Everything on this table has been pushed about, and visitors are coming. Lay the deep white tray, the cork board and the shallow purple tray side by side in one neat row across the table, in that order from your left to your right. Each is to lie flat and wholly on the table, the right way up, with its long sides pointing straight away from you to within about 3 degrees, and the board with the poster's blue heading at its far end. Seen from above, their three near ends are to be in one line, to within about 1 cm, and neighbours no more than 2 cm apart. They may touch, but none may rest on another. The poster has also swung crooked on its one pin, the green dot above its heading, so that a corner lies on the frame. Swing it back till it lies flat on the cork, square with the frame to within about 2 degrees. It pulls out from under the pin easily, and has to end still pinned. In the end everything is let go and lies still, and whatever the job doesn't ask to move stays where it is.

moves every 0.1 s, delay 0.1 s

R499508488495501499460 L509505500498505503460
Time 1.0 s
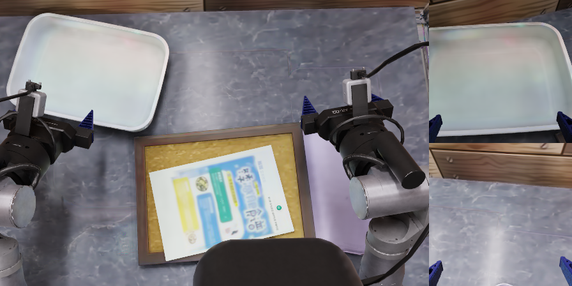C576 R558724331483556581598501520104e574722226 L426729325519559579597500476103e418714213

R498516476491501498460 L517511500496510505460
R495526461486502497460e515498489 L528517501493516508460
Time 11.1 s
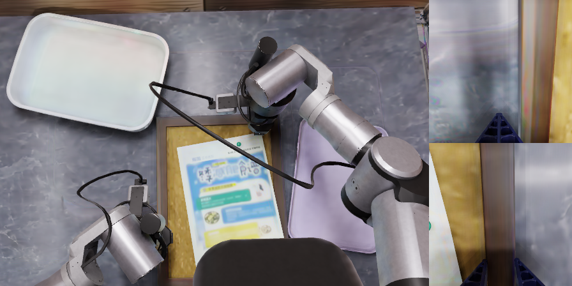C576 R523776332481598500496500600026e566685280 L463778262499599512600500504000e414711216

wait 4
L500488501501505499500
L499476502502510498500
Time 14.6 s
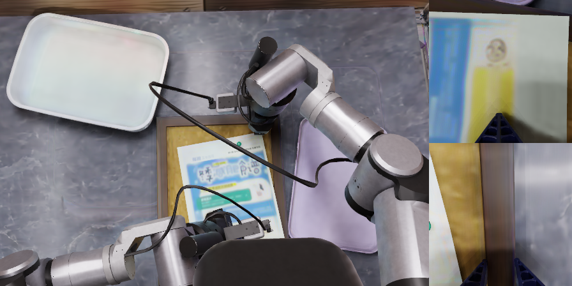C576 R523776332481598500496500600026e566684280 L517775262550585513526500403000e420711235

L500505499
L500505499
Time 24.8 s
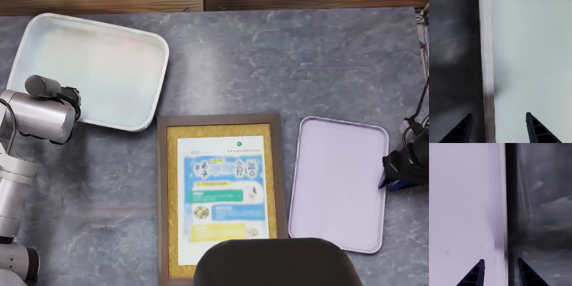C576 R599776290473594480596524485031e619680251 L419767331492595531520471594049e411698246

R500507498 L498510501
R500506498 L499508501
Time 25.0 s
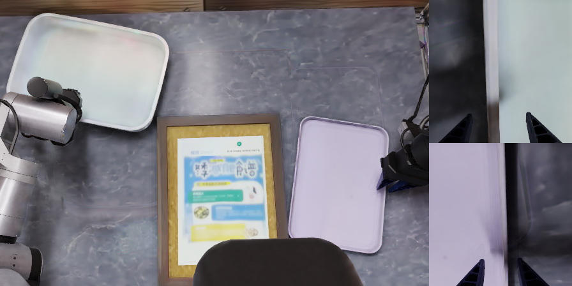C576 R599777289473594480596524485031e618681251 L419770331492595530519472594049e412699246

R500504499500499500470 L500504500500500500460
R500502499500499500470 L500502499500500500460
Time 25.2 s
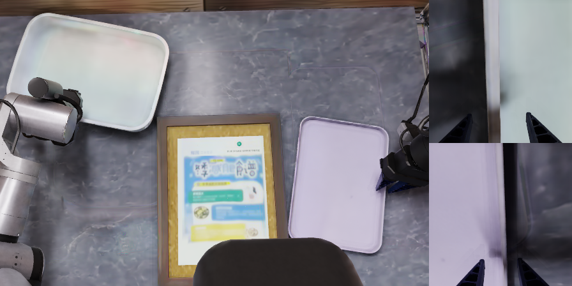C576 R599778289473594480596524485024e618682251 L419771331492595530519472594043e412699246

R501501499500499500483 L499501499500500501464
L499501499500500501483
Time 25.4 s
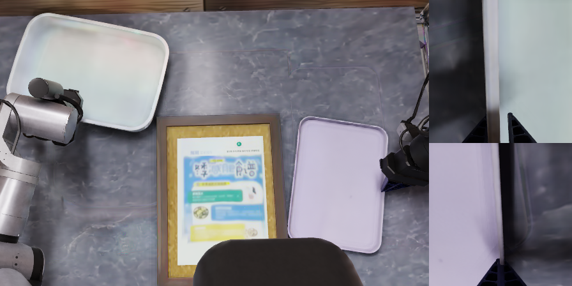C576 R599778289473594480596524485002e618682251 L419771331492595531519471594012e412699246

L500501499500500500494
L499501499499500500494
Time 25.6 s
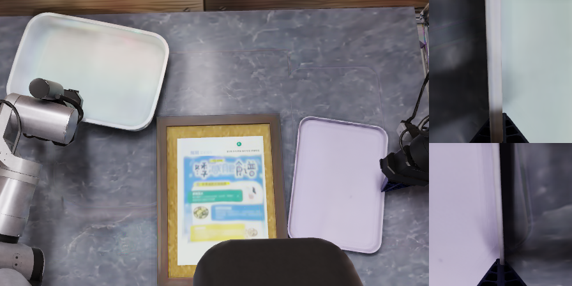C576 R599778289473594480596525486003e618682251 L419772331492595531519471594007e412699246

L499501499499500500494
hold
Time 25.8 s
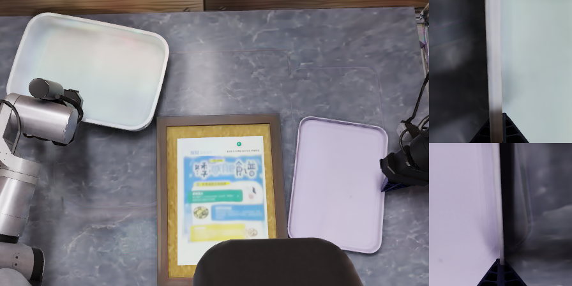C576 R599778289473594480596525486003e618682251 L419772331492595531520471594007e412699246

hold
L500488499
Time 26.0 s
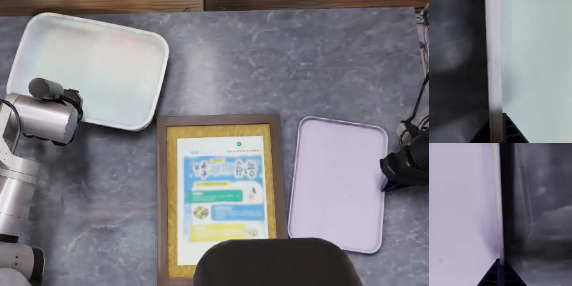C576 R599779289473594480596525486003e618682251 L419772331492595531519471594007e412699246

L500476499
L499466504
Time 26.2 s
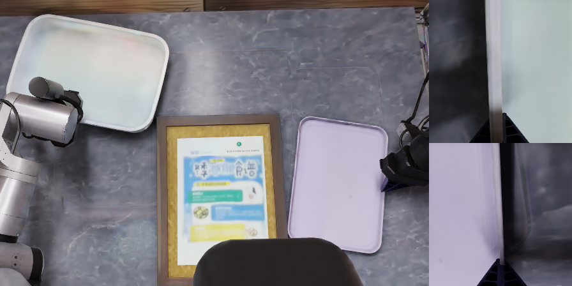C576 R599779289473594480596525486003e618682251 L419770330492596528519474594007e412699246

L499463507
L499476506
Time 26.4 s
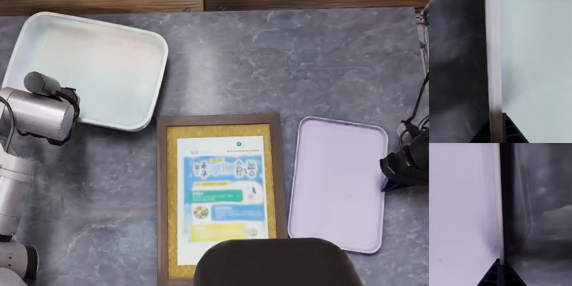C576 R599779289473594480596525486003e618682251 L419764330492596528519474595007e410697247

L500489505
L500496503
